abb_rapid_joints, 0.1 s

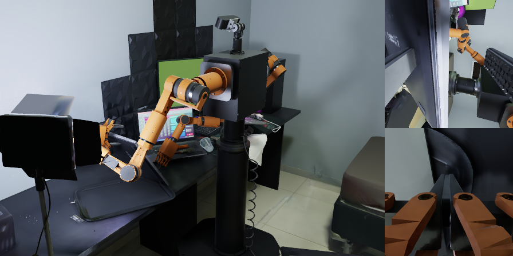R joints 130 -99 -140 -66 45 64 58, 361 176 22, 13 63 -76, -16 -75 -65, 0. L joints -98 -55 64 -97 -114 115 -24, 347 405 311, -2 -96 -28, -1 -28 96, 73. Camera -800 1445 897, 55 -76 -34, -81 -59 0
T_ROB_R: MoveAbsJ [130.2,-98.5,-139.9,-66.2,45.4,63.5,58.3], vmax, fine, tool0;
T_ROB_R: g_MoveTo 0.0;
T_ROB_L: MoveAbsJ [-98.4,-55.5,64.5,-97.2,-113.9,114.6,-23.7], vmax, fine, tool0;
T_ROB_L: g_MoveTo 72.6;

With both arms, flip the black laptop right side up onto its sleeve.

T_ROB_R: MoveAbsJ [130.2,-98.9,-140.1,-65.7,45.4,63.0,58.1], vmax, fine, tool0;
T_ROB_L: MoveAbsJ [-95.9,-53.1,61.9,-93.1,-109.2,115.8,-18.2], vmax, fine, tool0;
